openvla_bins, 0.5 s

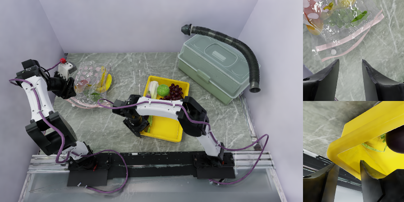R -49 162 933, 1 50 86, 72 -60 35, 36. L -381 -46 876, 39 -6 92, 80 52 -31, 39. Camera 942, 1 -51 -86

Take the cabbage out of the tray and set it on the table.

100 114 138 127 163 186 102 128 128 128 128 128 128 116
